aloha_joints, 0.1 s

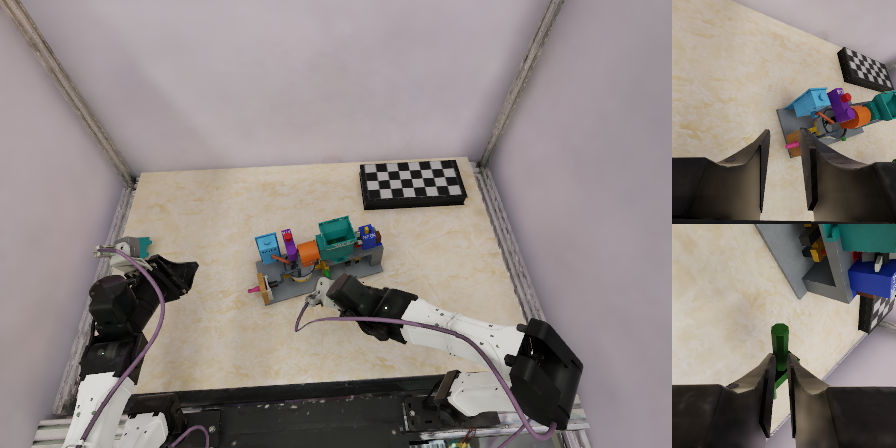R joints 53 73 46 -33 30 -29, 242 -153 127, 65 5 -76, 73 -30 61, 14. L joints 2 39 31 -7 15 -26, 290 259 232, 94 -23 -26, -8 -87 48, 32. Camera -131 -43 983, 56 -3 -83, -6 -100 0
[0.037, 0.684, 0.544, -0.117, 0.263, -0.445, 0.36, 0.922, 1.270, 0.794, -0.570, 0.532, -0.505, 0.15]

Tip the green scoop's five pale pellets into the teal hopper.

[0.037, 0.684, 0.544, -0.117, 0.263, -0.445, 0.36, 0.967, 1.386, 0.719, -0.503, 0.687, -0.405, 0.00]
